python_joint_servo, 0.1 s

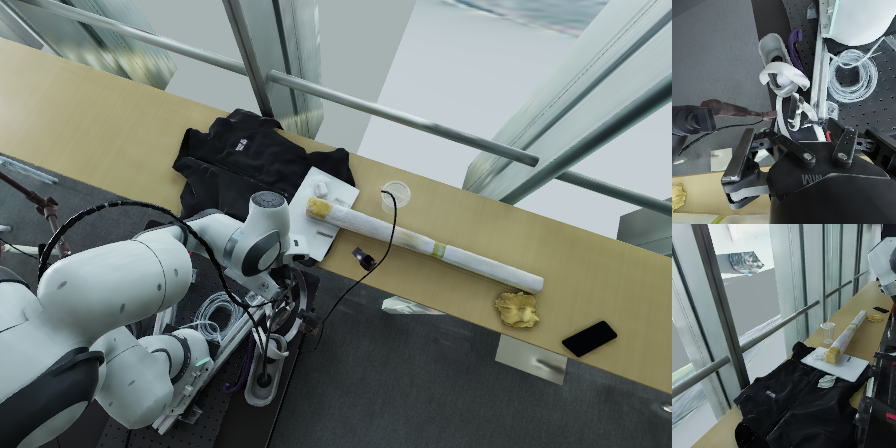R joints -22 -3 -4 -153 -23 123 3, 235 -188 268, -52 -11 -85, 15 97 -21, 88. Camera 229 -366 1270, 25 9 -96, 36 -93 0
arm.servo_j([-0.377, -0.047, -0.069, -2.667, -0.404, 2.144, 0.061])
arm.gripper.move(0.088)

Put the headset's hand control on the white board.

arm.servo_j([-0.403, -0.018, -0.085, -2.679, -0.440, 2.172, 0.085])
